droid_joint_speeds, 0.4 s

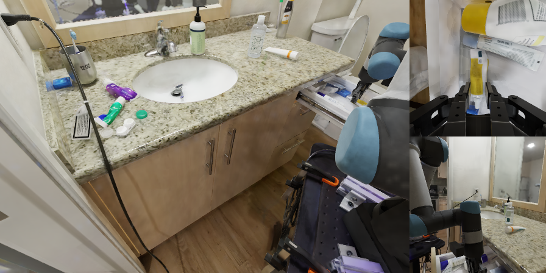R joints -214 -49 107 -163 -95 109, 595 -259 -96, 15 -20 -97, -59 77 -25, 21. Camera -130 425 377, 70 -3 -71, -1 -100 3

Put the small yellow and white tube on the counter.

[0.02, -0.16, 0.04, 0.13, 0.01, 0.01, 1.00]
